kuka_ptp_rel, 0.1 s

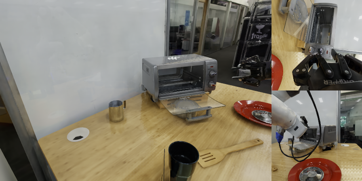R joints 12 0 -48 -147 127 131 -64, 528 -238 217, 95 6 -30, 30 3 95, 41. Camera 315 553 434, 70 -58 -41, -65 -76 -2

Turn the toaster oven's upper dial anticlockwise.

PTP_REL {A1 0.10, A2 1.23, A3 0.06, A4 0.28, A5 2.22, A6 -0.90, A7 -0.08}
GRIP(41.5)
